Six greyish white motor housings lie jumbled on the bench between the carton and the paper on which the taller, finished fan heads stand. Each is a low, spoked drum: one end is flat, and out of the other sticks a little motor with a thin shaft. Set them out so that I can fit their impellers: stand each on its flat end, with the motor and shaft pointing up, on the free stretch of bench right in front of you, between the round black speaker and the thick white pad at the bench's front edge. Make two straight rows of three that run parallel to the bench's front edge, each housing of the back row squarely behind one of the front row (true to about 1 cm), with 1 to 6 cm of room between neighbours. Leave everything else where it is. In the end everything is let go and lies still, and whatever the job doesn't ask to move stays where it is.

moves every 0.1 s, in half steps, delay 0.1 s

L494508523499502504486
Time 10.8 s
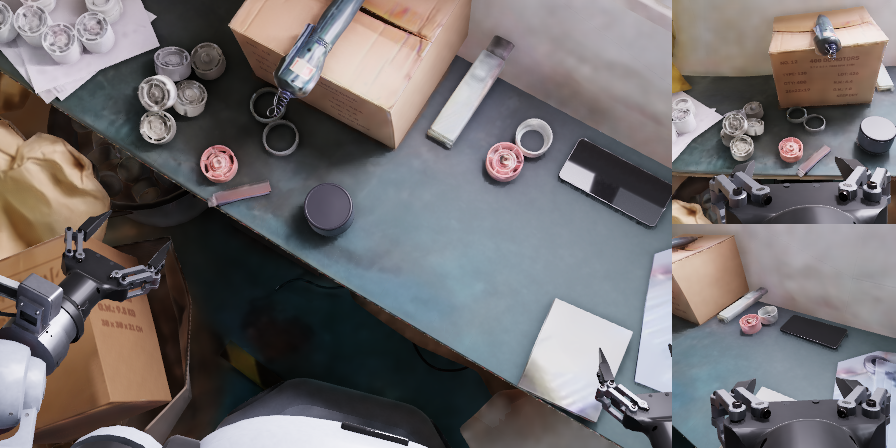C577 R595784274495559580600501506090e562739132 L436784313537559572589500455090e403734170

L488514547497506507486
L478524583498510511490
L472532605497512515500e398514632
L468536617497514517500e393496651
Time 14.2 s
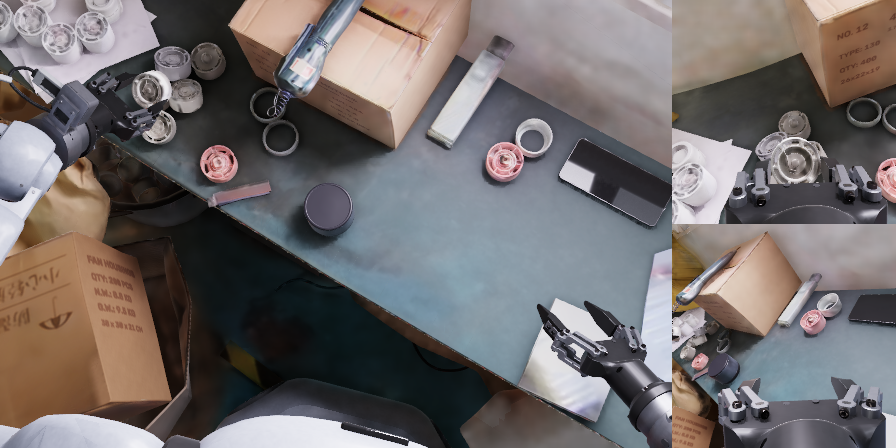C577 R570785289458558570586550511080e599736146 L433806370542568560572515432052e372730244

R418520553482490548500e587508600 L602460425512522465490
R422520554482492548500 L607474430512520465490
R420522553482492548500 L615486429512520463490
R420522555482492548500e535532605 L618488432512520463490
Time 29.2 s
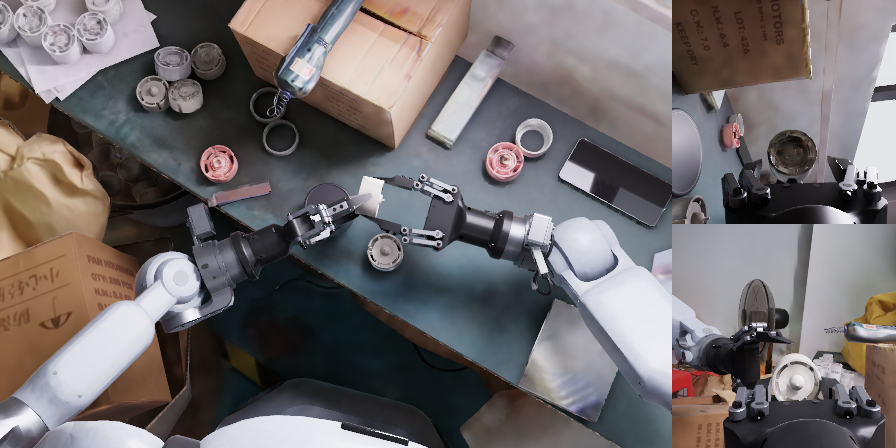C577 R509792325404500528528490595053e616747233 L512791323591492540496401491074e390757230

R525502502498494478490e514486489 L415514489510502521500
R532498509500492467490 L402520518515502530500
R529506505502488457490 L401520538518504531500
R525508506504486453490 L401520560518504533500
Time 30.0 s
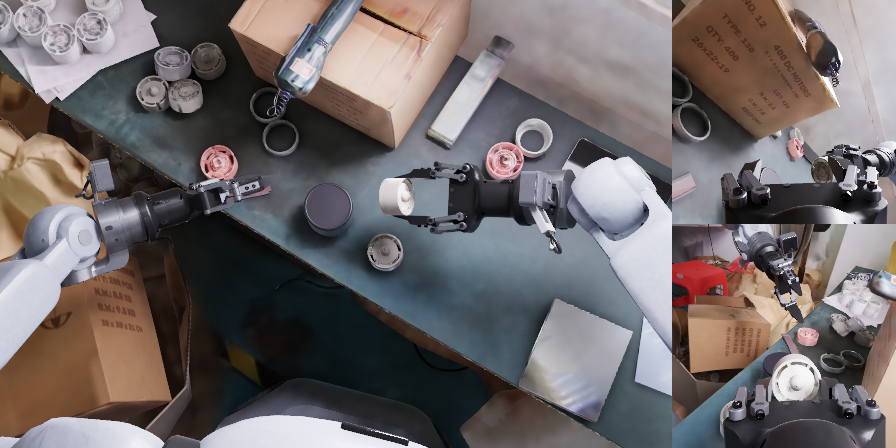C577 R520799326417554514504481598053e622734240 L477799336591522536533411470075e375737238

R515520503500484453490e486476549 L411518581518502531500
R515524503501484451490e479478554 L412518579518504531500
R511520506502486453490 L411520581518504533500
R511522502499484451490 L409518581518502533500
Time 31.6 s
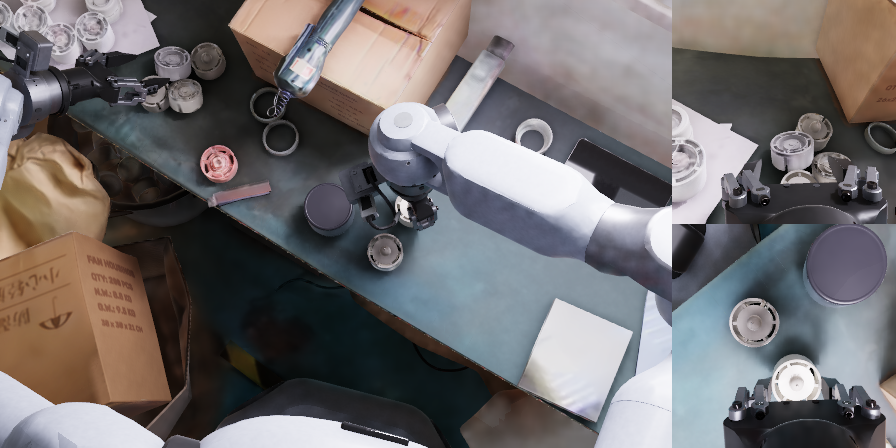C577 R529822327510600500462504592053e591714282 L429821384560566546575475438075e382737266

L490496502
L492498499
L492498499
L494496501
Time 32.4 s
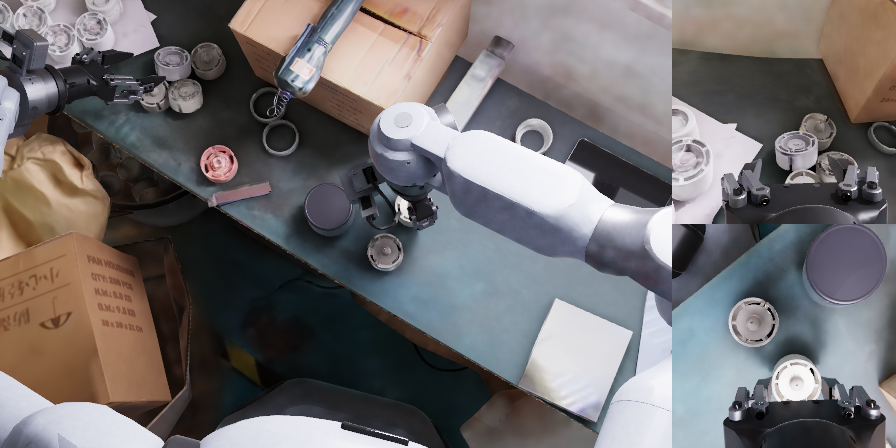C577 R529823327510600500461504592053e591714282 L427820385559566546575476438075e383736266

hold
R500504500 L514512508500498498500
R500510500502498500490 L526526518499498496500
R500512500 L532534521
R499510496 L528532521500498498500
R500506498500500498522e493488507 L522522518
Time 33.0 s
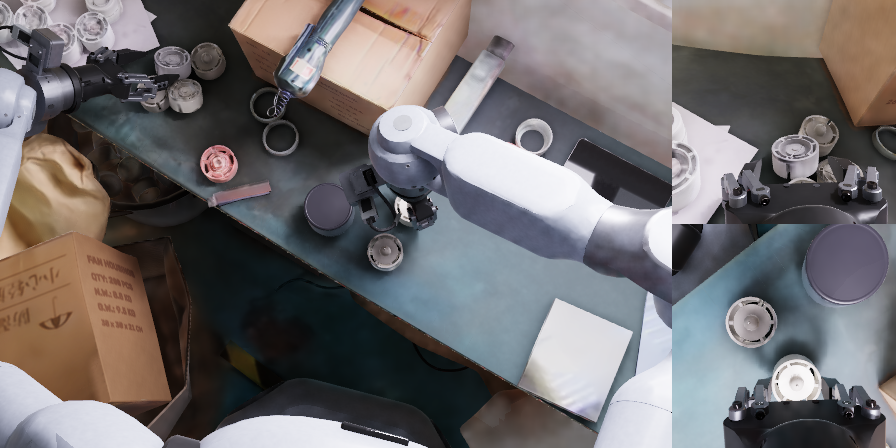C577 R529824328510600501461503592053e591715282 L433825388560565546575474439075e387740269

R502504498500500498522e493484507 L515518514
R504500497500500498519 L504510509500500500460
R504496499500502500507 L501504504500500500460
R500482500 L498502502498500500460
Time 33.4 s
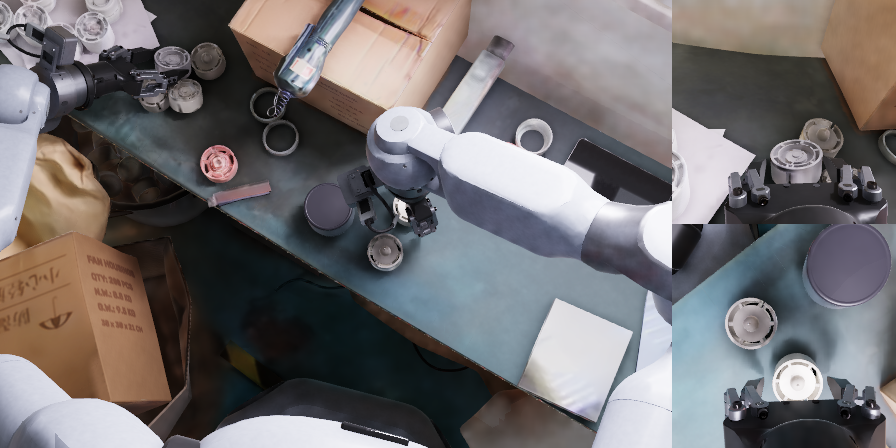C577 R528825328510599501460503592072e590713283 L435828390561564547575473439061e390742272

R500468500 L500502500500500500460
R496458501501502506500 L497484496500500500460
R496456499500506512500e529466491 L494468489500500500460
R496462499500512524506e556480472 L493442483497496492490
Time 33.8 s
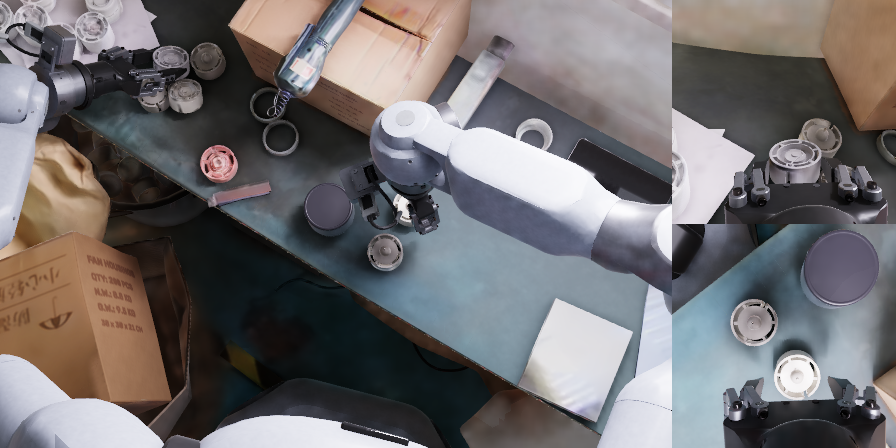C577 R528819327507600501462502592073e593711281 L435826390561564546575473439056e389741271

R500468500504516534506 L496430476491494483490
R499474494503518540505 L521428458485492472490
R490472490503518542500 L545428443481488461490
R490470490503518542500 L569448429480488457490
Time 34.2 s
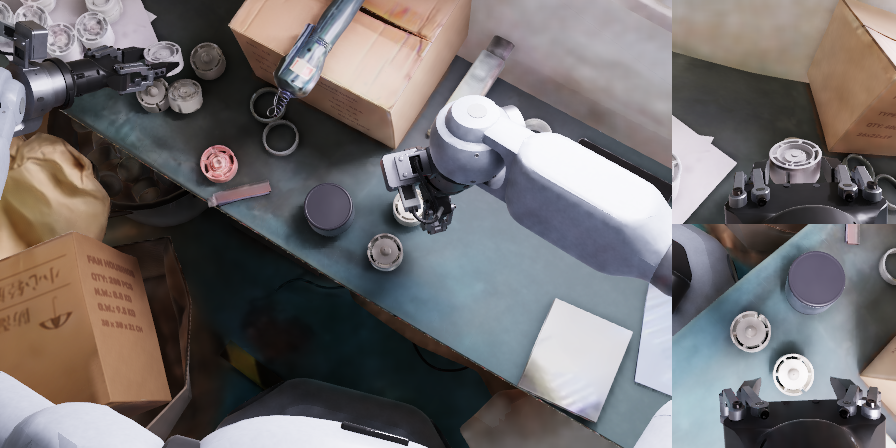C577 R527812328482598504474491596079e607712271 L437811384568557546572456447056e382737264

R490470488501518542500 L578464427480488457490
R490472488501518540500 L588476423478488457490
R492472487503518540500 L591480427478488457490
R492472487503520542500 L595482426478490455490
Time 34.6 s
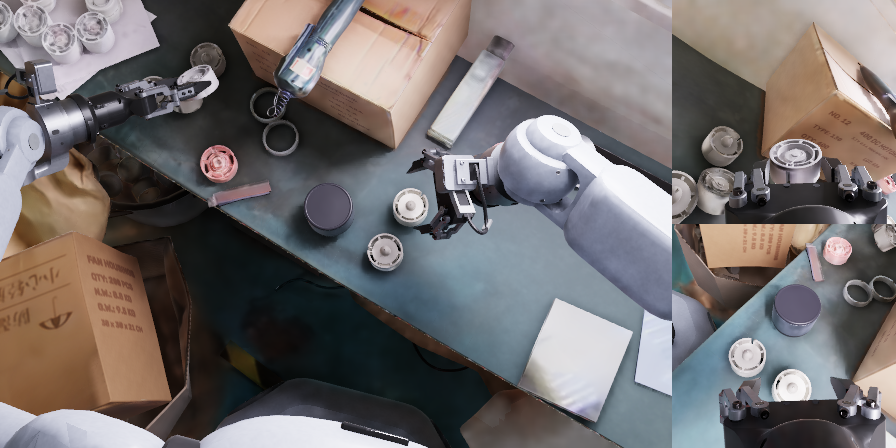C577 R526806326455589511491484598079e620718256 L453803370579540546558427463056e379739252

R491474485503520542500 L593484427478488455490
R491474485503518540500 L591486427478488455490e505522450
R491474483501518540500 L593482427478488455490e508520454
R491474485501520542500 L593488427478488457490
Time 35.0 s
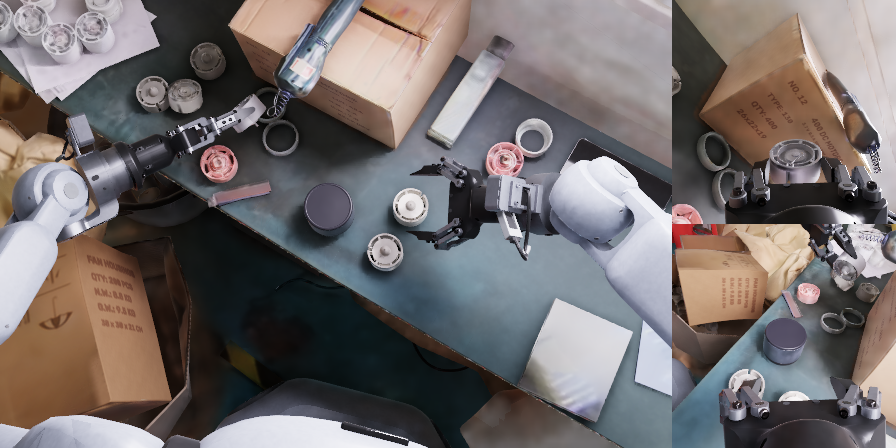C577 R524800324432571521510481598079e627724239 L471799357584519550532407481056e381746241

R493476485501520542500 L596486424478488455490
R493478483501518540500 L593484427478488455490
R493478485503518540500 L593480429478488455490
R493478483503520540500e500530443 L593482429478488455490
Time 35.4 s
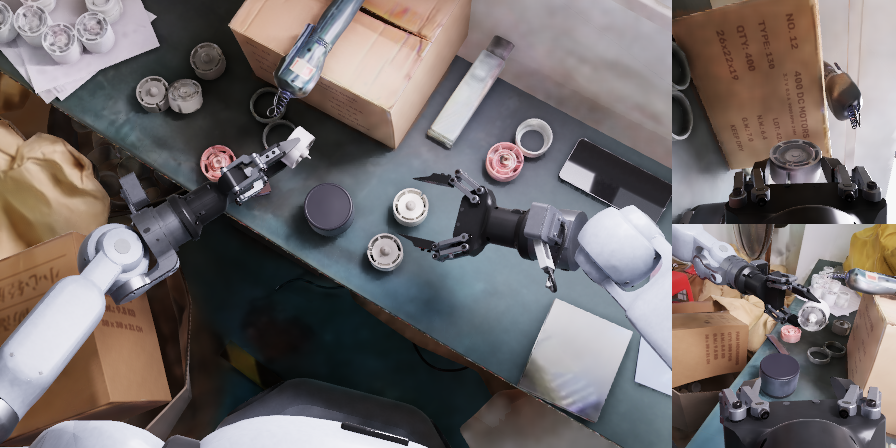C577 R522794321418546533529484595079e630728226 L489795343582500557501400498056e388755229

R493478483501520540500e496532446 L593482429478488455490
R493480485500516536500 L582482435480488459490
R496484491499514531500 L575484442481488463490
R502494498499508516500 L553488458487492472490
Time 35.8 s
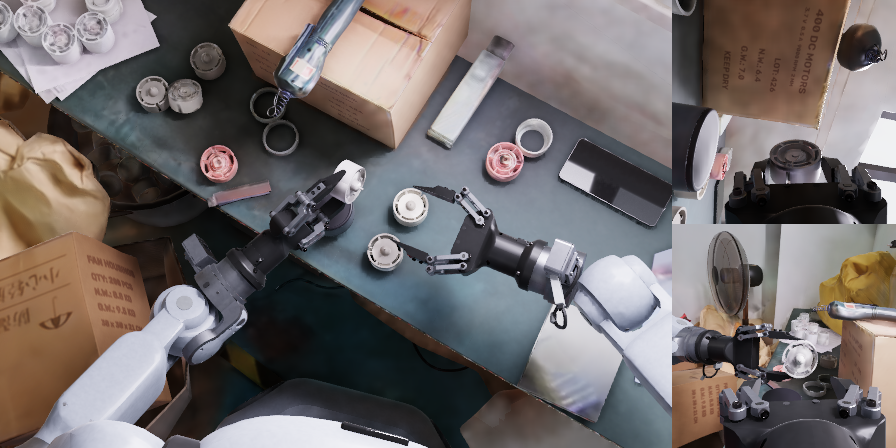C577 R521789318413522544543492590079e629733217 L507792330574485566471405512056e400763217

L537490469493496481490
L514496487497498492490
R498496500 L505502495
R498496500
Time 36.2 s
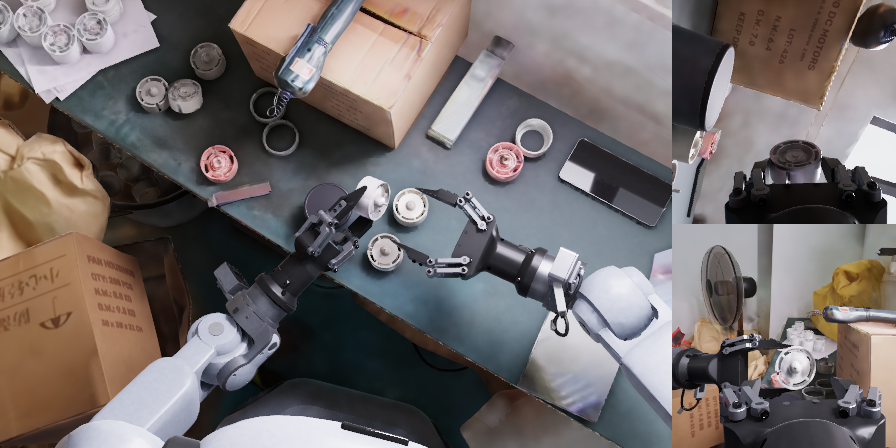C577 R521789318413519546546495589079e629734216 L513790325570480569460410516056e406767212

hold
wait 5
R482508511
R463514521
R453518523500502500500
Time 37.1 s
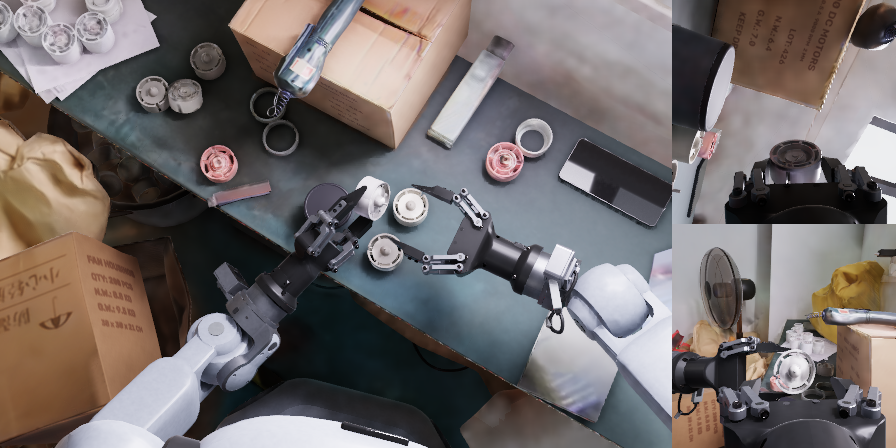C577 R518789320413518546546495589079e628736218 L513790325570481569460410516056e406767212

R458518524
R466514516
R476510512
R489508508500500498460
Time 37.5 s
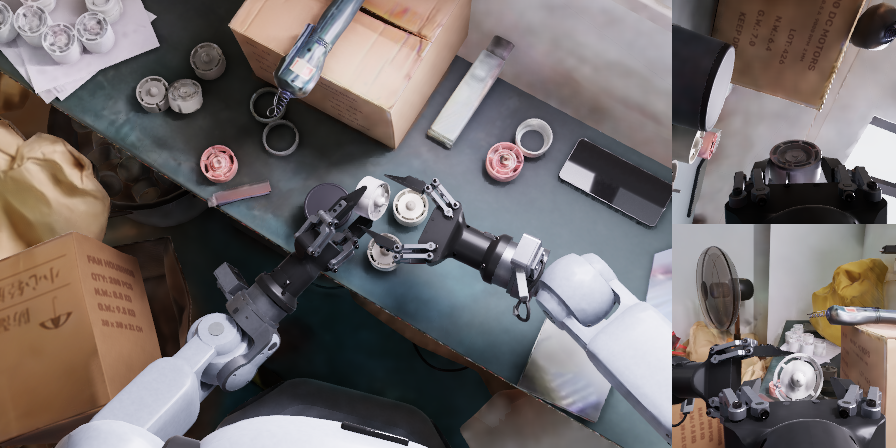C577 R510792324413517547547495588079e624741223 L513790325570481569460410516056e406767212

R496506503500500498460
R502506502500500498460
R500504500500500498460e497508494
R500504500500500498460e497508494
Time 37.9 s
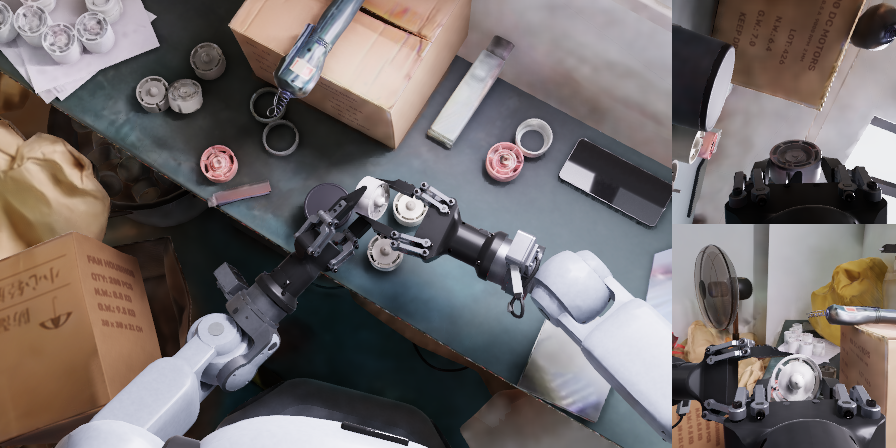C577 R509792325414517547547495588054e623742224 L513790325570481569460410516056e406767211

R500504498500500500460
R500504498 L500500498500500500520
R502504498 L500500498500500500520
L482504481500500500518
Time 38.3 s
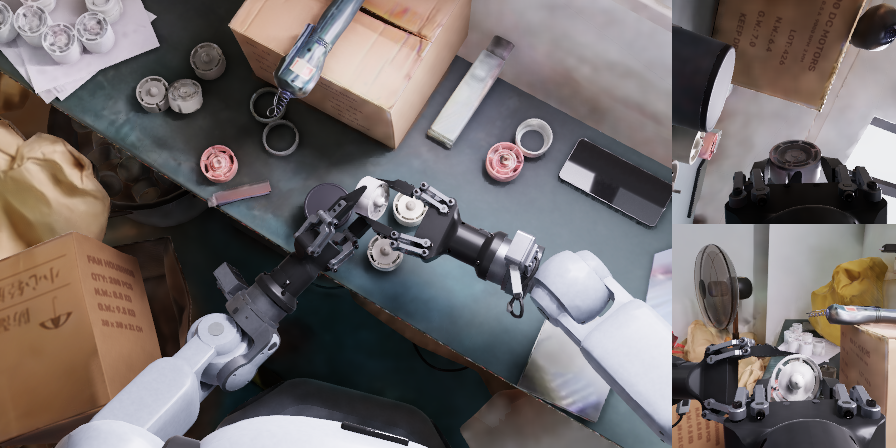C577 R509792324413518547547495588054e623742223 L513790325570481569460410516063e405766211

L463510462500500502506
R511494504497500494490 L444520459509508517500
R521492504494500491490 L434520469517514529500
R530490497493502483490 L417518503523516537500
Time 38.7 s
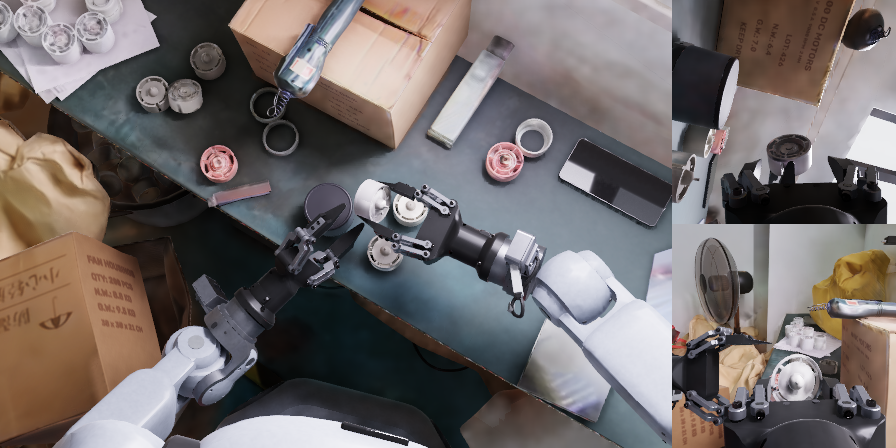C577 R510793324414521546546495588054e624741222 L505793319574483565468406512075e398760210

R531500482488504476490 L412520520523518541500
R530504472485504474490 L410520541526518542500e438448552
R525508467485502472490 L413520548526518542500e447452556
R524510465485502470490 L413518556526516542500
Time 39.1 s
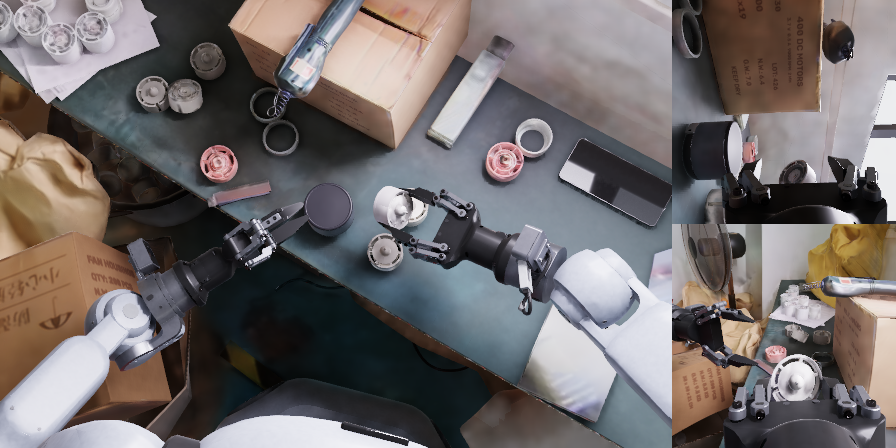C577 R518795321421541546548496587054e629734220 L488797323585496552497400497075e384749219

R522510466485502470490 L415518558526516542500
R522512466485502470490e507484495 L417516559526518542500
R522512466485502470490e504490499 L418516561525518540500
R523510469485504472490 L416514564525518540500
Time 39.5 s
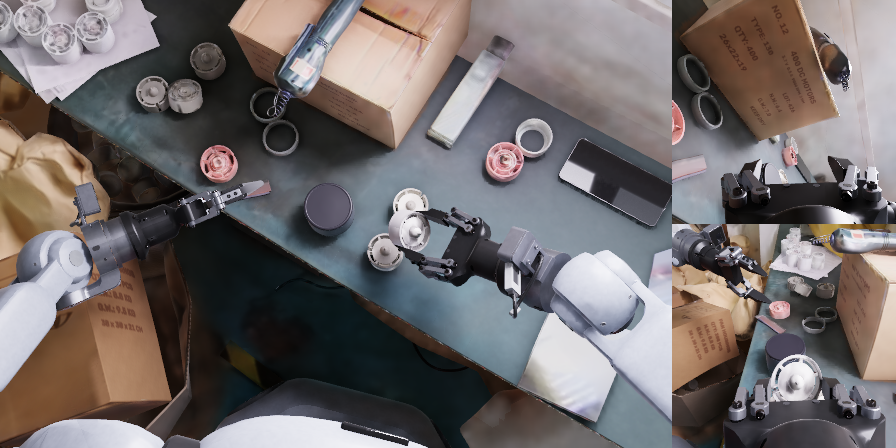C577 R524800313435564540549496587054e631729219 L471801333590514541525406477075e376740232

R521512470485504472490 L418518561526516542500
R519516470485502470490 L418518561526516542500
R515520469483502471490 L417516559525518540500
R517524471485502470490 L416514564525516540500
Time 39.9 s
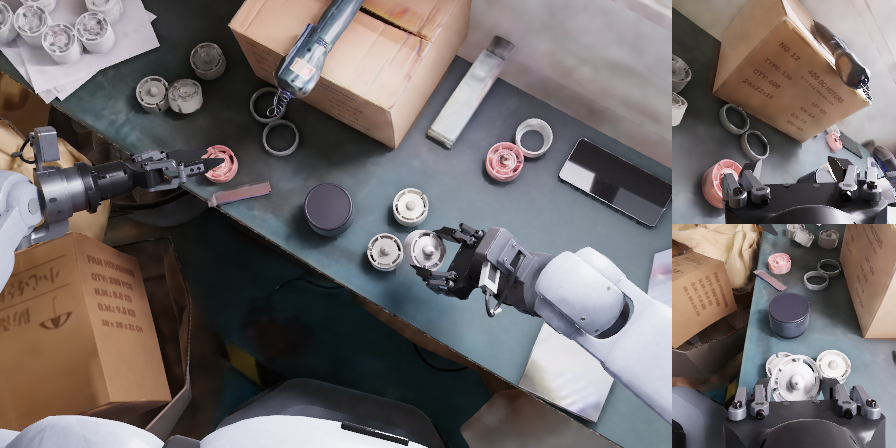C577 R529804307451581533552496586054e631723225 L455805345588535533547424455075e373732243

R531534470483502464490e483348635 L416514564526516542500
R530540472482500465490 L418516561525518540500
R527540479484500466490 L418514563525516540500
R522538488486502470490 L420520563525516540500
